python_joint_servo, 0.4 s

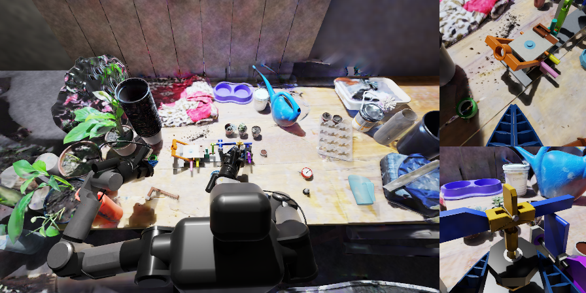R joints -47 -18 62 -88 36 93 2, 526 -99 73, 90 -35 -25, -37 -93 0, 52. L joints 9 78 19 -116 101 51 117, 409 310 172, 60 -47 -65, -62 -78 -1, 0. Camera -89 27 1154, 51 -2 -86, -3 -100 1
right.servo_j([-0.817, -0.315, 1.087, -1.539, 0.627, 1.627, 0.027])
right.gripper.move(0.052)
left.servo_j([0.155, 1.358, 0.327, -2.026, 1.771, 0.885, 2.047])
left.gripper.move(0.000)

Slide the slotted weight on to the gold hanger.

right.servo_j([-0.817, -0.312, 1.089, -1.530, 0.625, 1.621, 0.034])
right.gripper.move(0.012)
